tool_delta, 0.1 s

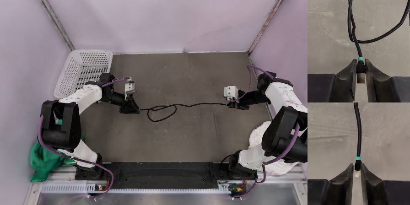R 346 745 404, -58 78 25, 10 -24 97, 12. L -104 740 381, 89 45 -6, 7 -27 -96, 13. Camera 855, -3 87 49, 100 3 0

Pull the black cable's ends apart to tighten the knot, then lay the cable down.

R492493529508488505488 L469492517506499507487
